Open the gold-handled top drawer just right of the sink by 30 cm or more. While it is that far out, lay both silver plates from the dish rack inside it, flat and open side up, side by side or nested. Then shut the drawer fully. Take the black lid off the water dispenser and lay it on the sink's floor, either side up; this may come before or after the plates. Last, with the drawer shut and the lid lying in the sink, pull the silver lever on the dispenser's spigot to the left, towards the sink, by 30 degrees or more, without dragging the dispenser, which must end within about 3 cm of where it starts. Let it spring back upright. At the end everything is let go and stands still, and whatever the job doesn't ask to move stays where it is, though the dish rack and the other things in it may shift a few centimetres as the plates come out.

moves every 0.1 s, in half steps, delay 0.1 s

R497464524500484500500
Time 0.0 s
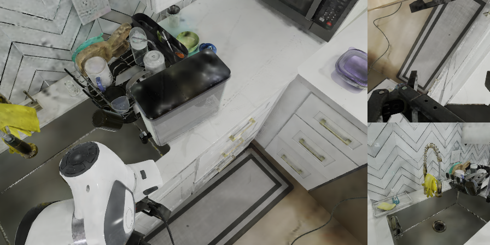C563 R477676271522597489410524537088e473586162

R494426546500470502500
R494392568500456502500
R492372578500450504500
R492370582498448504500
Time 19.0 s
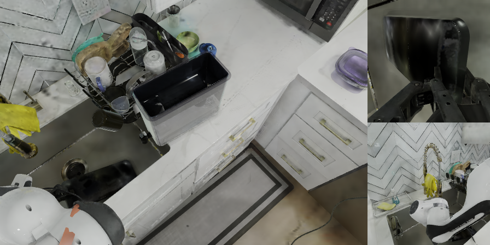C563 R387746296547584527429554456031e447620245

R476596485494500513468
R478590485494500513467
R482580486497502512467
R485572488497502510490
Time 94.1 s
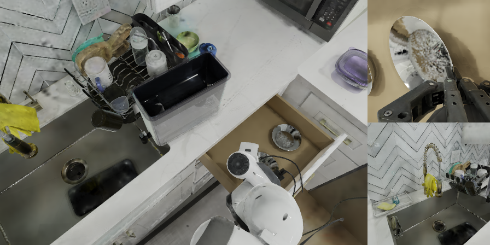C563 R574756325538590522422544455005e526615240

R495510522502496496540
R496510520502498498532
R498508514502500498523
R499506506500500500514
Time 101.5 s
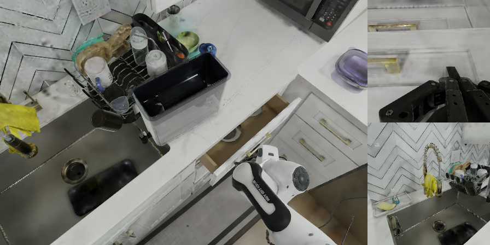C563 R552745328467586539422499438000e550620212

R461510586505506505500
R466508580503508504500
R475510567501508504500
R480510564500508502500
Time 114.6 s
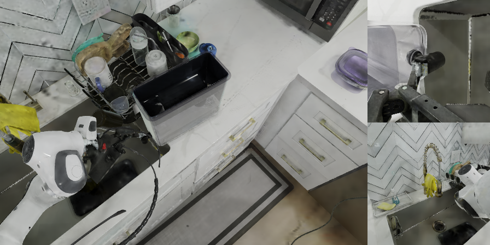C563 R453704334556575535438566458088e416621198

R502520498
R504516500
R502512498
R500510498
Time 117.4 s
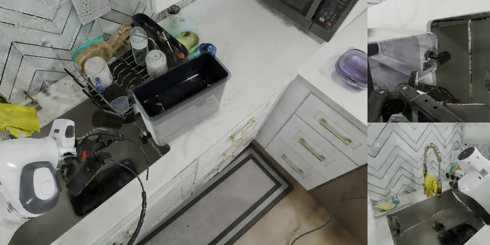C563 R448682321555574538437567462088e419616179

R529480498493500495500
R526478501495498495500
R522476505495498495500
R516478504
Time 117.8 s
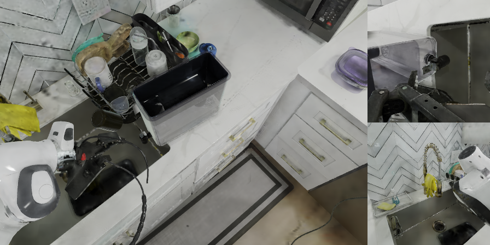C563 R449680320557573537438568461088e420614177

R508484503
R502492502
R496496501
R494498501
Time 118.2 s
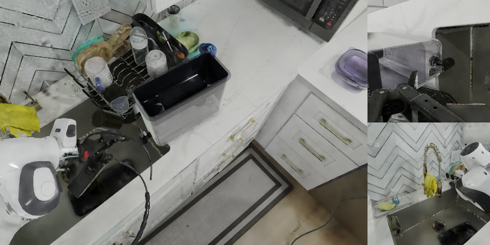C563 R451679320556574536438567459088e422612178

R496498501
hold
hold
hold
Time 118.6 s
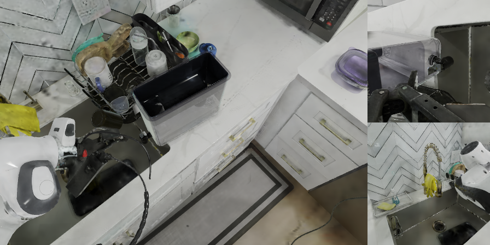C563 R450678320556575536438567459088e422612178

hold
hold
hold
hold
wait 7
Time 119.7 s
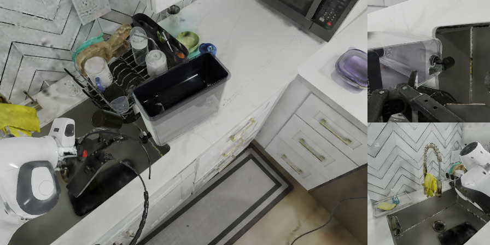C563 R451678320557574536438567459088e421613178

done
